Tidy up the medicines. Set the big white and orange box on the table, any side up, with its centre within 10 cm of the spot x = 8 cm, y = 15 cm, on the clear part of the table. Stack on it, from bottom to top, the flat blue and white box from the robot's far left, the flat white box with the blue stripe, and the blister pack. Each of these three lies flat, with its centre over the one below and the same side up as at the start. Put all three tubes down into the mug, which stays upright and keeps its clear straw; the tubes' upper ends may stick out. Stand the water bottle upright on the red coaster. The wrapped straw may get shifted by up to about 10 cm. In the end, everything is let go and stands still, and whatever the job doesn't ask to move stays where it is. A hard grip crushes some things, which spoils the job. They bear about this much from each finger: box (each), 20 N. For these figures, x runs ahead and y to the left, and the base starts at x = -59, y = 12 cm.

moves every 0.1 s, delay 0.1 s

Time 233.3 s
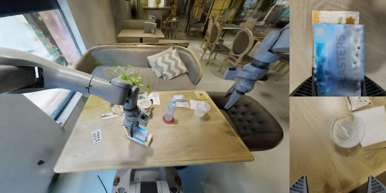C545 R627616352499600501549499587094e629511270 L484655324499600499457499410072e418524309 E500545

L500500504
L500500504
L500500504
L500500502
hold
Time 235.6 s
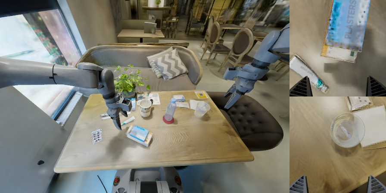C545 R627616352499600501549499587094e629511270 L465644334511599497476499403089e396516293 E500545

L467500519499490495500
L467501517499490494500
L468502515499490494500e485506479
L467504514499490494500
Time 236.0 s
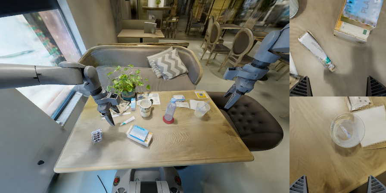C545 R627616352499600501549499587094e629511270 L453644341518598498487500401089e390517286 E500545

L466507511499490494500
L468505512499491494500
L468504515500491495500
L468504515500490495500
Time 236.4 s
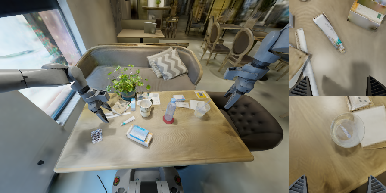C545 R627616352499600501549499587094e629511270 L438646347527596500501500400089e386519279 E500545

L469504515500490494500
L468505516500491494500
L467505516501491494500
L470504514501491495500
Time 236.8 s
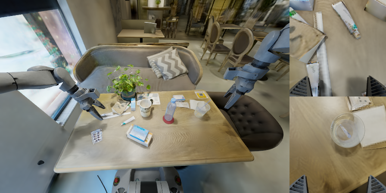C545 R627616352499600501549499587094e629511270 L425648354534594505514500401089e385521277 E500545

L473504512501492495500
L478503511501493496500
L482503509500494497500
L487501508500496497500
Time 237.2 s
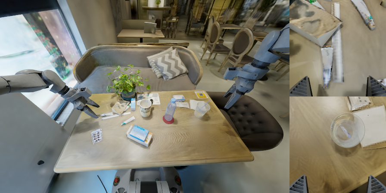C545 R627616352499600501549499587094e629511270 L414649359538592510524500403089e385523278 E500545

L493501504500498498500
L495500504500498498500
L495500504501498498500
L495500504501498498500
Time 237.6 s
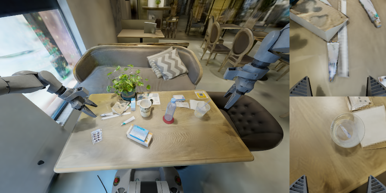C545 R627616352499600501549499587094e629511270 L410650360540591511528500404089e386524279 E500545

L496500504500497498500
L496499504
L497499504
L497499504501498498500
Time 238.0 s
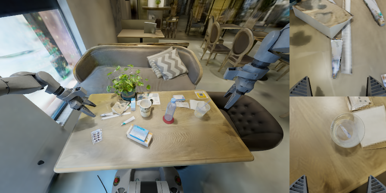C545 R627616352499600501549499587094e629511270 L408650361541591512530500405089e387525280 E500545

L497499504501498498500
L497500503
L500499502
L502498501
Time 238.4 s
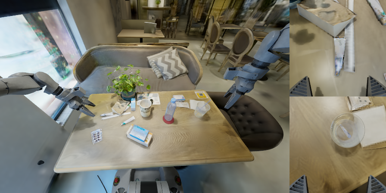C545 R627616352499600501549499587094e629511270 L406651362541590514531500405089e387526281 E500545

L502498501
L502498501
L502498501
L502499501
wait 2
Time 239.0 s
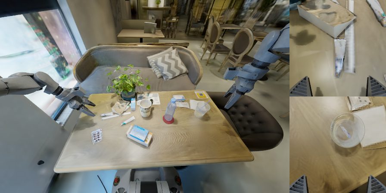C545 R627616352499600501549499587094e629511270 L406650363542590514532500405089e387526281 E500545

hold
L500499500500500500460
L500500500500500500460
L500500500500500500464
L500500500500500500488
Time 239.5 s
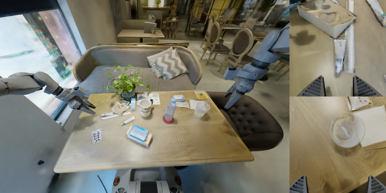C545 R627616352499600501549499587094e629511270 L406650363542590514532500405042e387526281 E500545

L500500500500500500495
hold
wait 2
L510510503500502500500
L519520505500504500500
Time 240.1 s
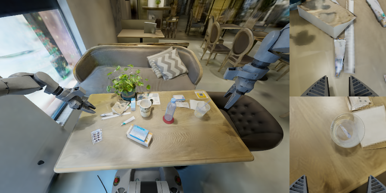C545 R627616352499600501549499587094e629511270 L406650363542590514532500405032e387526281 E500545

L518519504500504500500
L512519502
L508520502500502500500
L507519500
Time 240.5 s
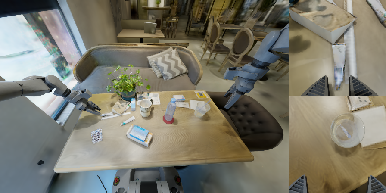C545 R627616352499600501549499587094e629511270 L413658365543590512527500404032e391531286 E500545

L506516501500502500500
L504510501
L502508500
L500508500
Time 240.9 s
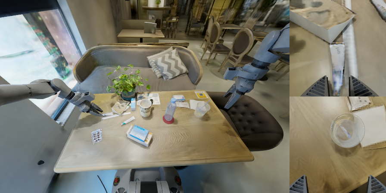C545 R627616352499600501549499587094e629511270 L416663365543589511525500403032e394535290 E500545

L499508501
L499506501
L500505501
L500506501
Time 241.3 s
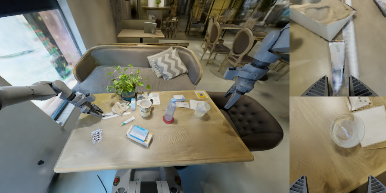C545 R627616352499600501549499587094e629511270 L416666365543589511525499403032e395537291 E500545

L500506501
L499504501
L499501501
hold
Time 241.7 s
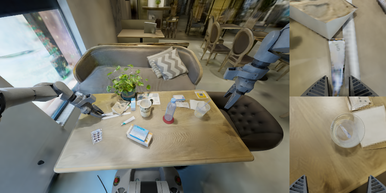C545 R627616352499600501549499587094e629511270 L416668365543590511525499403032e396538291 E500545

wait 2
L499500501500500500495
L500500501500500500495
L500500500500500500494
L500500500500500500494
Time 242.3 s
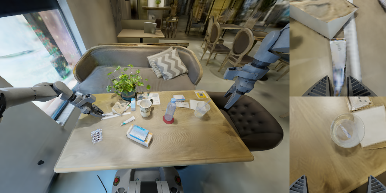C545 R627616352499600501549499587094e629511270 L415668365543590511525500403028e397538292 E500545

L500500500500500500494
L500500500500500500494
L500500500500500500494
L500500500500500500494
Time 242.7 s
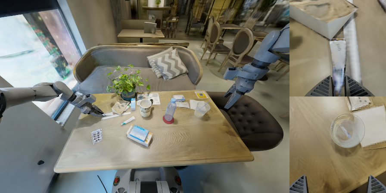C545 R627616352499600501549499587094e629511270 L416668365543589511525500403018e397538292 E500545

L500500500500500500494
L500500500500500500495
L500500500500500500495
L500500500500500500507
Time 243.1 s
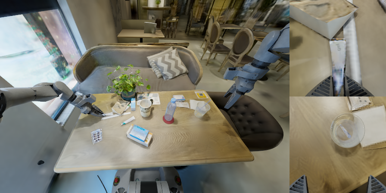C545 R627616352499600501549499587094e629511270 L416668365543589511525500403016e397538292 E500545

hold
L492497498
L485493496
L482479496
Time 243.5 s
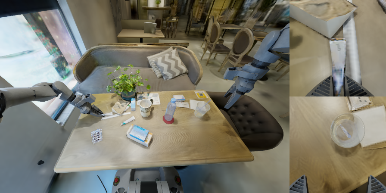C545 R627616352499600501549499587094e629511270 L414667365543589511525499403016e396537291 E500545

L483466497
L487457502
L491456504
L495472504
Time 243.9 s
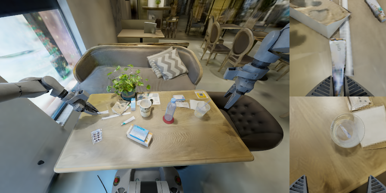C545 R627616352499600501549499587094e629511270 L409656362544589510525498403016e391531286 E500545

L497487504
L498496502
L498497502
L497497502
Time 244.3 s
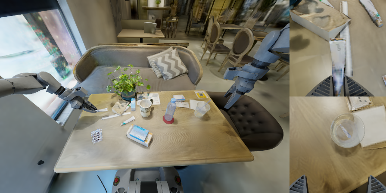C545 R627616352499600501549499587094e629511270 L409651363544589510525499403016e389528284 E500545

L497497502
L498498502
hold
hold
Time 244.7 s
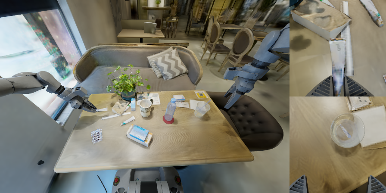C545 R627616352499600501549499587094e629511270 L408651363544589511525499403016e389528284 E500545

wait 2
L508497500500504503500
L516493501499508506500
L527486505499512508500
L533483505499515510500
L536480506500516510500
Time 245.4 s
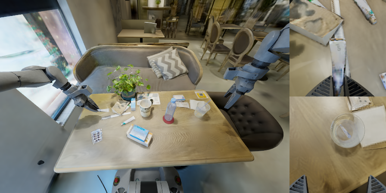C545 R627616352499600501549499587094e629511270 L413649363536593505515499401016e390525286 E500545

L536480506500516511500
L535480506501516511500
L536479506502516511500
L535479505503516511500
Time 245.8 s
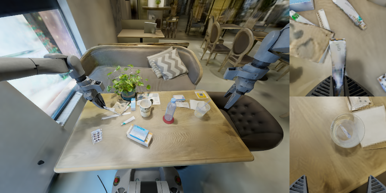C545 R627616352499600501549499587094e629511270 L426642364521598497492499400016e394518291 E500545

L536479505503517511500
L535479505503517511500e523477518
L535479505504516510500e526474518
L536475509506516510500
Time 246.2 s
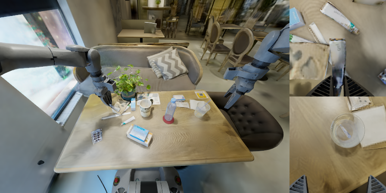C545 R627616352499600501549499587094e629511270 L440635365501600497467498406016e403511298 E500545

L536476509507517510500
L535480504506517510500
L534481503506516510500e533474512
L535482503507516510500e536471510
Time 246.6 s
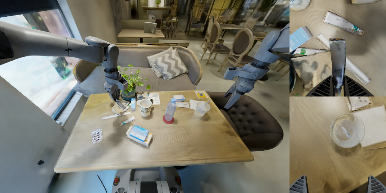C545 R627616352499600501549499587094e629511270 L453627367487599507447499415016e413503304 E500545

L538477507508517509500
L537480506509517508500
L536484503509517508500
L536486502509517508500e541475501
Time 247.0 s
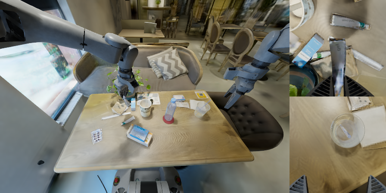C545 R627616352499600501549499587094e629511270 L465620370478595521431500428016e424495307 E500545

L537487503509516507500e545473499
L539484505510517507500
L538488503510517507500
L537493502510516505500
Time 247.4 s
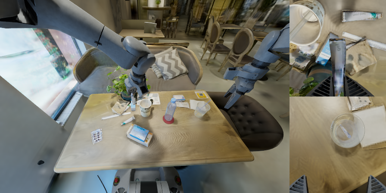C545 R627616352499600501549499587094e629511270 L481614372475588541415500448016e442486307 E500545

L534496501509514504500e535490495
L523498500506510503500e530490494
L520497500505508502500
L518499500505507502500
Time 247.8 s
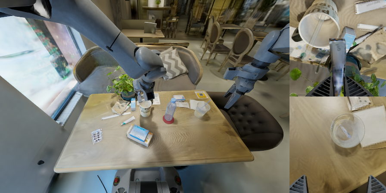C545 R627616352499600501549499587094e629511270 L492612373478581555407500464016e453483306 E500545

L516500500505507502500
L514501499503506501500
L509501499502504500500
L507501499502503500500
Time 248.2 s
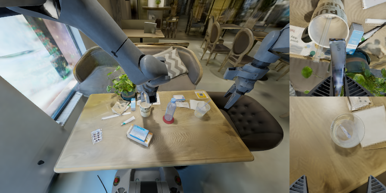C545 R627616352499600501549499587094e629511270 L498612373481577561404500471016e459483305 E500545

L507501499502503500500e511498496
L508501499501503500500e511497496
L506501499501502501500
L506502499501502501500
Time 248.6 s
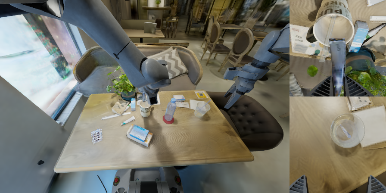C545 R627616352499600501549499587094e629511270 L500612374484575564403500475016e462483304 E500545

L506501499502502500500
L505501500
L503503498
L502503498
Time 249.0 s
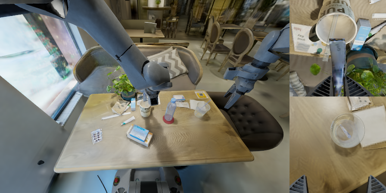C545 R627616352499600501549499587094e629511270 L502612374484574566403500477016e464483304 E500545

L502502498
L501502498
L501503498
L501502498
L501502498
L500502498
L500502498
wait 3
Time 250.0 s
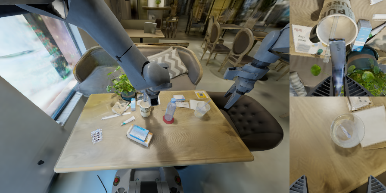C545 R627616352499600501549499587094e629511270 L502612374485574566403500477016e465484305 E500545

hold
L502513496
L504527492
L503536493
L502537497
L501534498
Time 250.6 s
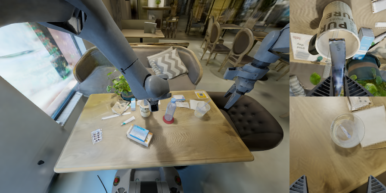C545 R627616352499600501549499587094e629511270 L503623372485574566403500477016e468491307 E500545

L501528498
L501523499
L501518500
L501514500
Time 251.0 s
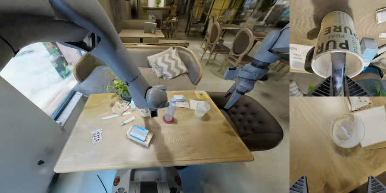C545 R627616352499600501549499587094e629511270 L503634371485574566403500477016e471500309 E500545

L500509501
L500507501
L500507501
L500506501
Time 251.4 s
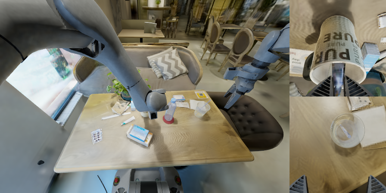C545 R627616352499600501549499587094e629511270 L503638371485574566403500477016e472504310 E500545

L500505501
L501505502e497509503
L501505502e497510503
L498506499
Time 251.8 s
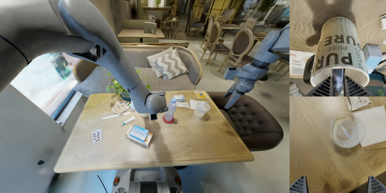C545 R627616352499600501549499587094e629511270 L503640372485574566402500478016e473506310 E500545

L499503500
hold
hold
hold
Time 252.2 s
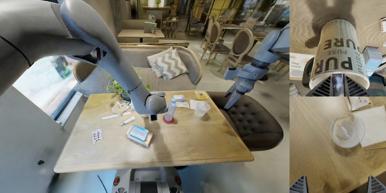C545 R627616352499600501549499587094e629511270 L503641371485574566403500478016e472508311 E500545

hold
hold
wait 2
L499500500500500501514
L500500500500500501511
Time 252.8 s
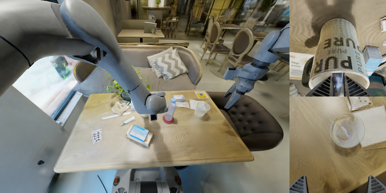C545 R627616352499600501549499587094e629511270 L503641372485574566403500477018e472508311 E500545

L501500499500501500506
hold
hold
hold
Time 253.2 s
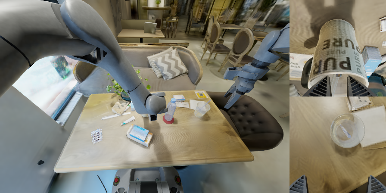C545 R627616352499600501549499587094e629511270 L503641371485574566403500478026e472508311 E500545

hold
hold
L501486496
L502472492
L500469495499492499500
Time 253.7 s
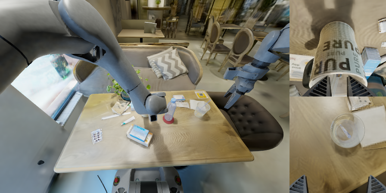C545 R627616352499600501549499587094e629511270 L504639369485574565402500479026e472506311 E500545

L496475497496484498500
L494480498495481496500
L492482498495481495500
L487486499496481495500
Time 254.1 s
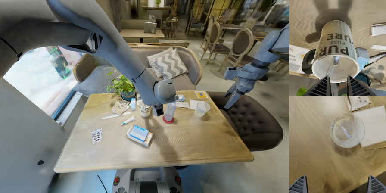C545 R627616352499600501549499587094e629511270 L503630366476579556409502459026e470500310 E500545

L484490499496480495500e495492499
L482497497496480494500e495495500
L485495502498481494500
L483498503498481493500
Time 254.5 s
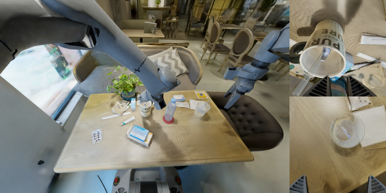C545 R627616352499600501549499587094e629511270 L497627365469584544423505436026e466498310 E500545

L482504499497481493500
L481507497497480493500e489504504
L482507497497480493500e490504503
L485504501499481493500
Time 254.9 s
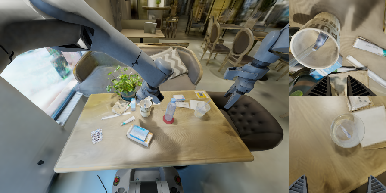C545 R627616352499600501549499587094e629511270 L490628365467588534441509419026e462500312 E500545

L484506499499481493500
L483509497499480493500
L483509497499480493500
L483509497500480493500
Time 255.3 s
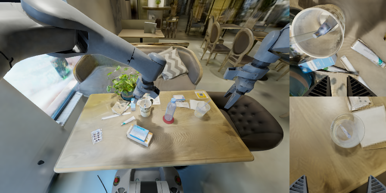C545 R627616352499600501549499587094e629511270 L485629367468591525466513407026e455503314 E500545

L482509497501480493500
L482511496501480493500e480510502
L482511496501480493500e490495499
L484506501503481494500
